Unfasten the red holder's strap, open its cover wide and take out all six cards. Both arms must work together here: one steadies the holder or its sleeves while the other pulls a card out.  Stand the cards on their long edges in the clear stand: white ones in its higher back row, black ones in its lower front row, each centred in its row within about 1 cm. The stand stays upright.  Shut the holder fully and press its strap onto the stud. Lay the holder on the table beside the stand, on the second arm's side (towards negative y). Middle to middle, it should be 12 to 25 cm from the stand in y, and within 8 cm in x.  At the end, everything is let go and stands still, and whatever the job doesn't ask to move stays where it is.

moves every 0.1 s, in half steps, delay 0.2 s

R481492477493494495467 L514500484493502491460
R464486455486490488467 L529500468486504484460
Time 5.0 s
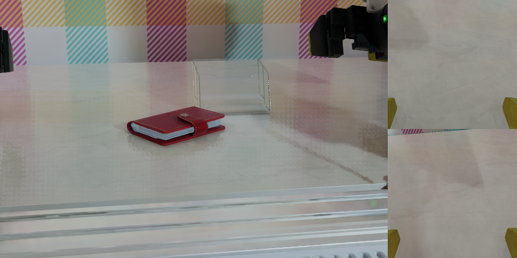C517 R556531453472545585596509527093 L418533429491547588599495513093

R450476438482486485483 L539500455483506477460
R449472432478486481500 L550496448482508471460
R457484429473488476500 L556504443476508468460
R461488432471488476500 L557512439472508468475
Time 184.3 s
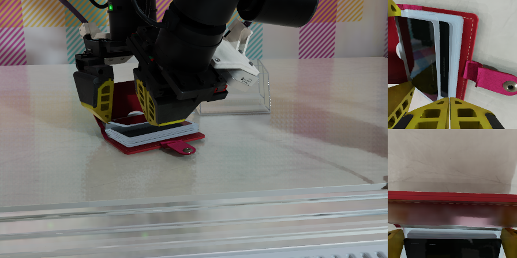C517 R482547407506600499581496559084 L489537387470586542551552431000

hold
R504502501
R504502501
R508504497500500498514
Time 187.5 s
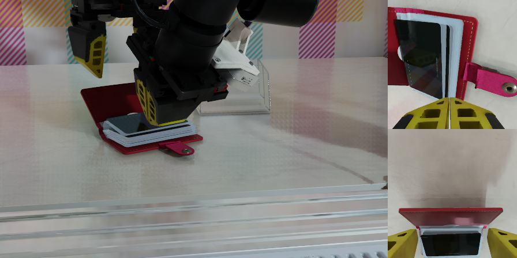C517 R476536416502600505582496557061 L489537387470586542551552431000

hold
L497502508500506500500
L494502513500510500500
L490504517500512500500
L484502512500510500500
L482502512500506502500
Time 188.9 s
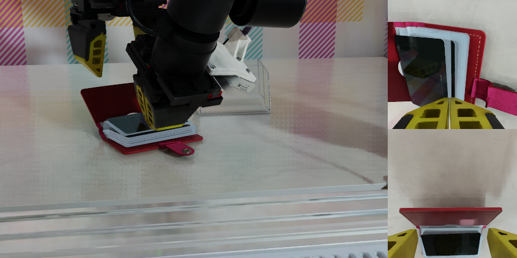C517 R476535416502600505582496557061 L489539391473586543547551428000

L488494500
L495488503
L497488504
L499490504
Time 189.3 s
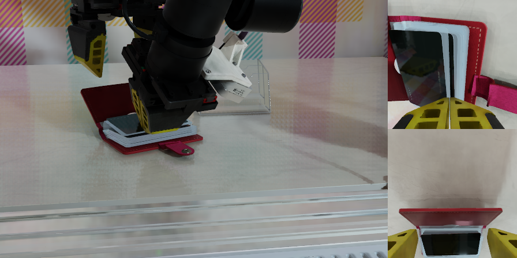C517 R476535416502600505582496557061 L487540391472586543546551427000

L498496502
hold
hold
hold
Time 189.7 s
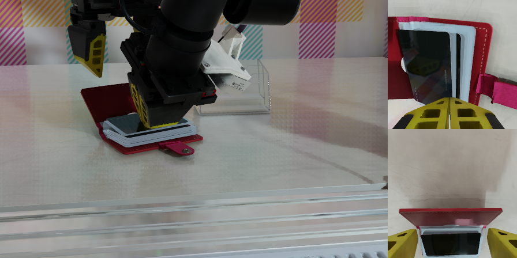C517 R476535416502600505582496557061 L487539391473586544547551428000

hold
L500502502
L499506504
L497510504
L500514502
L500516500
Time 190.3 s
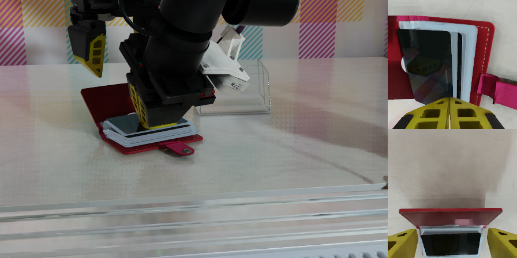C517 R476535416502600505582496557061 L487539392473586544547551428000

L502516500
L502518498
L502518498
L501518496
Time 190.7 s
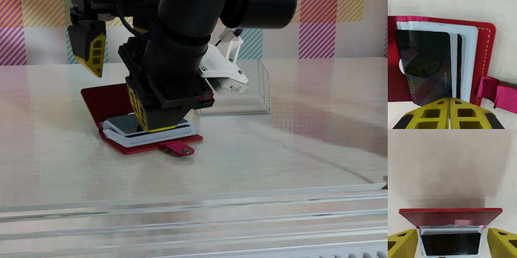C517 R476535416502600505582496557061 L487540392474586544547551428000

L501518496
L499518496
L499516496
L499516496
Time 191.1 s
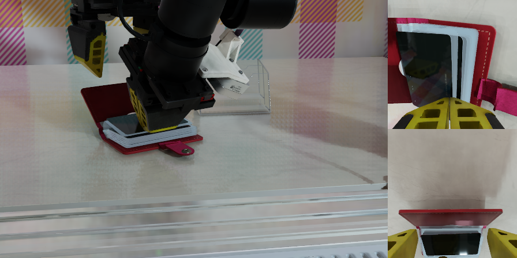C517 R476535416502600505582496557061 L487540392474586545548551429000

L499516496
L499516496
L499514496
L499514496
L499512496
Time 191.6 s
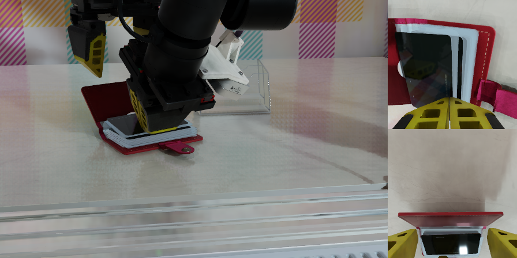C517 R476535416502600505582496557061 L487541392474586545548552429000

L499512496
L499512496
L499512496
R498512498500500500510 L499514494
